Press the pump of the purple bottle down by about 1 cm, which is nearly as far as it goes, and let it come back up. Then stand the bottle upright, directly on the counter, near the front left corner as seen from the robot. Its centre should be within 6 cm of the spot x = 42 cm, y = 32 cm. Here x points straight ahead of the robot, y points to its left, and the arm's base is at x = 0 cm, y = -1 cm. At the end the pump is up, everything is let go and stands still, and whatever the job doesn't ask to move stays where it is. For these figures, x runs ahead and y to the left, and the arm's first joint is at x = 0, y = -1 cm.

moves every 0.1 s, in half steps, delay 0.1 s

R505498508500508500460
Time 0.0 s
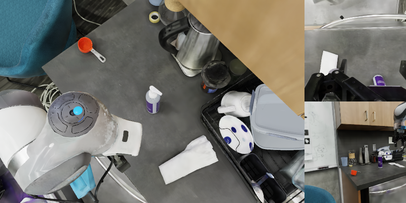C573 R468683276501600498438503578088e375599202

R512494520502516501460
R523488539503530499460
R535484559505542498460
R543482571505548498460
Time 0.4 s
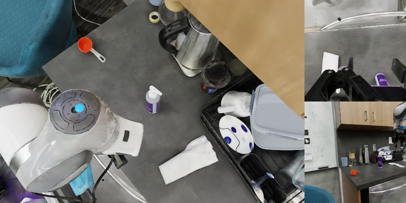C573 R469683278501600498444502583063e377598204

R548482575506552500460
R552484576506554500460
R554484577506556500460
R554486577506556500468
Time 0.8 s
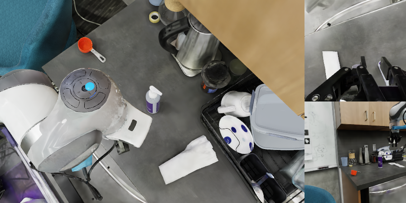C573 R474680287502600500466501594027e382596210

R551488578506556500478
R551490578506556500487
R551490578506556500500
R553492579506554500500
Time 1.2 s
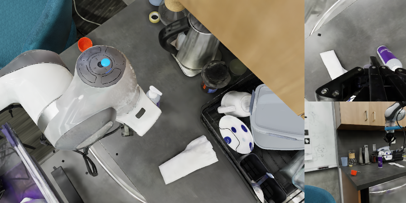C573 R480679297503600501493499600000e389594217

R553492579509554499500
R553494579509556499500
R550496575508554501500
R540496558506540500500
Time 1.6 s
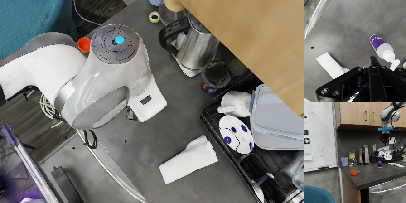C573 R486678307505600503519496598000e396594224

R536496551504534500500
R535496544504532500500
R532496540503530499500
R529496535503526499500
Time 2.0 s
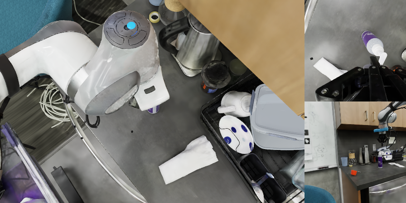C573 R490679314505600505536494593000e401594228

R526496527501518498500
R525496523501516496500
R524496520501516496500
R524496520501516496500
